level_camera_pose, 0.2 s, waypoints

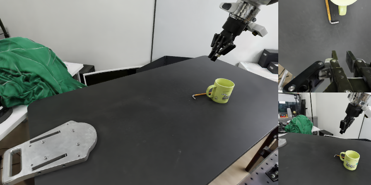R 328 258 668, -33 94 2, 7 4 -100, 22. Camera 479, 2 56 83, 100 -3 0
R582564417467594502507504400022

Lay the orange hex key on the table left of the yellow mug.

R578574419481598501513503401033
